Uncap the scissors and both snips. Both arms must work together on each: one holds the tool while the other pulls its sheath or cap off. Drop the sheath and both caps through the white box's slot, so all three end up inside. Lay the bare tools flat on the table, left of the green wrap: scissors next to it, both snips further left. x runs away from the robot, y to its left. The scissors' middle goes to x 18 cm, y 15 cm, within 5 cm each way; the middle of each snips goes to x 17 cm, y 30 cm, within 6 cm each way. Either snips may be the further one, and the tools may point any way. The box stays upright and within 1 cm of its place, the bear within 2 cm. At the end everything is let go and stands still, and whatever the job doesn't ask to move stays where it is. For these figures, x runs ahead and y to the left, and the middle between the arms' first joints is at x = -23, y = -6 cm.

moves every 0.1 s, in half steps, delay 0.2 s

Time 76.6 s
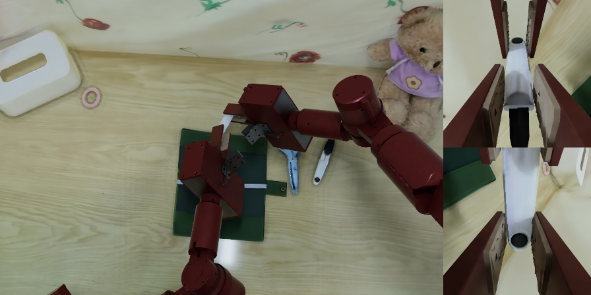C579 R506743310427563526449425542023e578645247 L502740300513544589550575456018e439738201

R504496500 Le490500519
R515492494498502486500 L488508499e476506519
R527488491497500474500 L474512499
R554496478497496474500e499450488 L441524491500496498490
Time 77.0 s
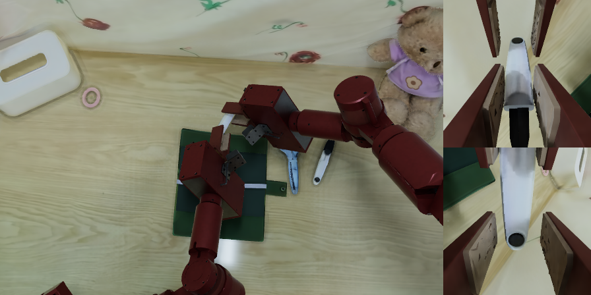C579 R507742310430566527448427543029e578642246 L501740301512544589550575456018e436739201

R582514464496496480500 L414532484497492494490
R606534456489492473500 L384536475493468475490
R619550448484488464500 L366534469493446455490
R622556444481484460500 L361534466496436448490
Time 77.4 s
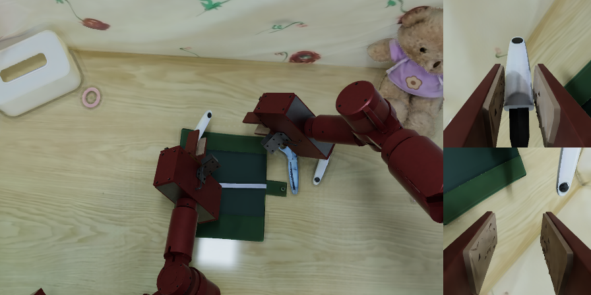C579 R523745303443579520433440544029e577634244 L484746298507545589562568461018e427742195

R622556444479484460500 L361536466500432446490
R607550452479482460500 L361534466506432447490
R594542457477482460500 L361532466510432449490
R563528469482484468500 L363532465514434450490
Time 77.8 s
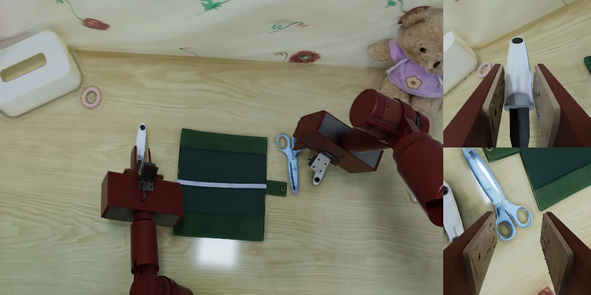C579 R548757292467594502415469542029e573635243 L454752291481547586594535502018e422743181

R538518480485488476500 L365532465519436454490
R517510492493494489500 L386538471513458472490
R506504497e481512494 L407542476505482489490
Re483506494 L448552488502494496490
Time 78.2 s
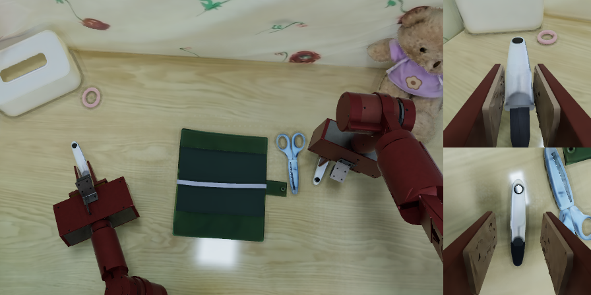C579 R557761287485598490407490536029e568641242 L426760284459547578589502545018e417743172

L481562496
L498548498
L500532500
L502516502502500498514
